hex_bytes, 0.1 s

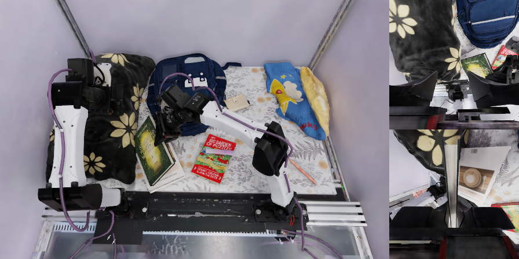R -145 757 394, -68 73 -5, 67 66 33, 17. L -301 649 464, 4 82 57, 100 1 -9, 82. Camera 946, -1 86 51, 100 2 0

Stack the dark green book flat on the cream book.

7E886785E7F780780EFFF8008008008008008000E2
